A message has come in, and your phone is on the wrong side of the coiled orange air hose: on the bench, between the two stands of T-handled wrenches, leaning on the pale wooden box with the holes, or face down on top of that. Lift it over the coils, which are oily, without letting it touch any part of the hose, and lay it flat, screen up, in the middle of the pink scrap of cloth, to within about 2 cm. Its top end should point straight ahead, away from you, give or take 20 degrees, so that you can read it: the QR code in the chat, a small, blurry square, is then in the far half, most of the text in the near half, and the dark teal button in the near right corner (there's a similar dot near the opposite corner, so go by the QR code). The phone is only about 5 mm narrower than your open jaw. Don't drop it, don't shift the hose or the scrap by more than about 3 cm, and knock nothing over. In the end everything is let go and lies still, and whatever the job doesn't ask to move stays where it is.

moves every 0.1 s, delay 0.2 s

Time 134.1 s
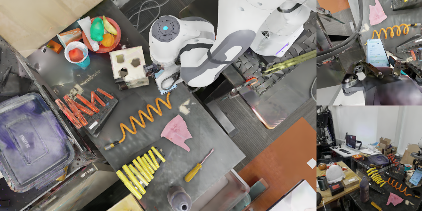C581 R505737319501600499409500460079e574581329

R498504501
R497503500
R497502499
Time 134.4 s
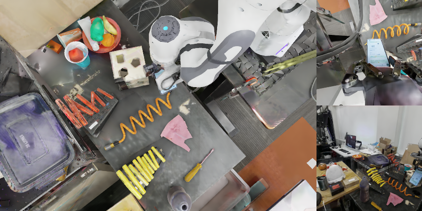C581 R506737320501600500409501460079e573581329

R496501499
R497500499
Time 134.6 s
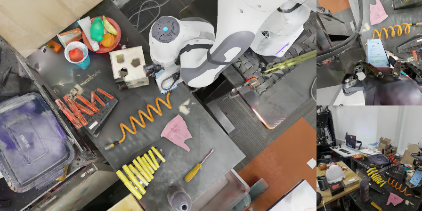C581 R506738320501600500409501460079e573581329

R497500499
hold
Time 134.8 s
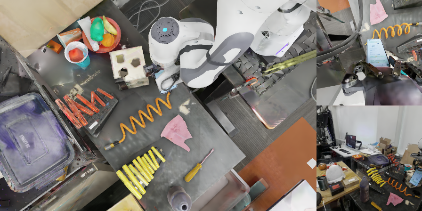C581 R505738319501600500409501459079e573581328

hold
hold
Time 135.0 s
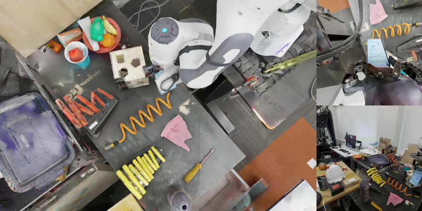C581 R505738319501600500409501459079e573582328

hold
hold
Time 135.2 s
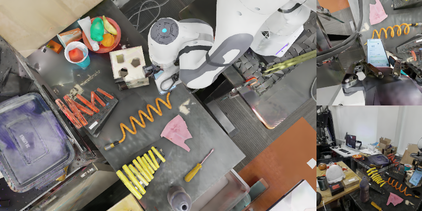C581 R505738319501600500409501459079e573582328

R503500491500506501490
R507501481500511501490
R511503468500518500490
R515504459500523500490
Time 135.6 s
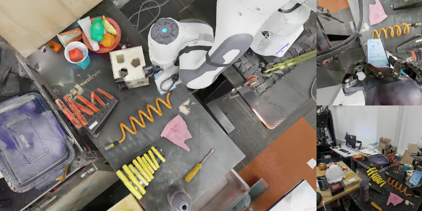C581 R505738318500600500408500461079e573582328

R516506454501527500490
R516507453501528500490
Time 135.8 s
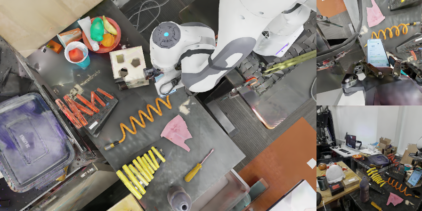C581 R507738313500600499405500470079e574582326

R514510455501529500490
R513511456501529500490
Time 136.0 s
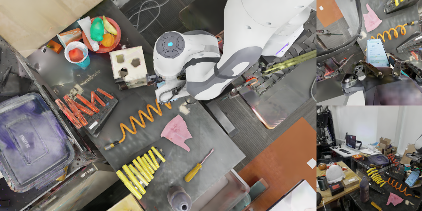C581 R509739306500600499402500482079e576582323

R511514459502529500490
R510516459502529500490
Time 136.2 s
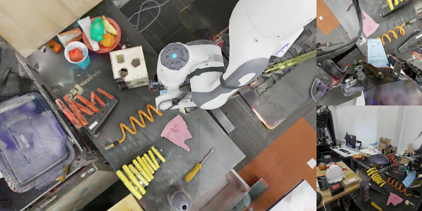C581 R512740299500600498400500495079e577583319

R509519460502529500490
R508521460502530499490
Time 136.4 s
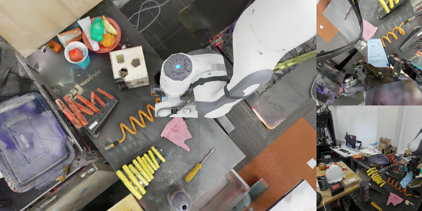C581 R514742293500600499400500508079e578585315

R507524462502530499490
R506526462501530499490
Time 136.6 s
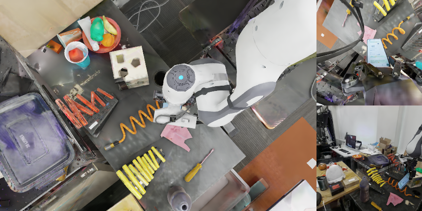C581 R515744287500600499402500522079e579588310

R505528463501529499490
R505530463501529499490
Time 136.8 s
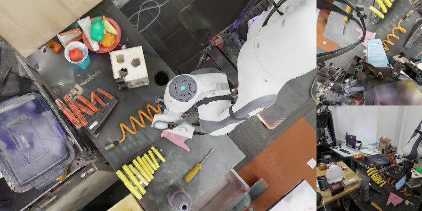C581 R516748281499600499406500535079e579591306

R503532464501529499490
R503534464501529499490
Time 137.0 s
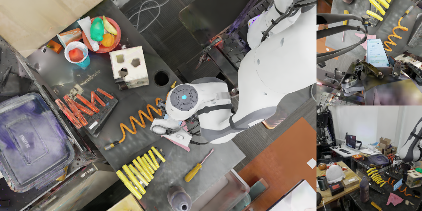C581 R517752276499600499412500547079e579595301

R502536466501528499490
R502537467501527499490
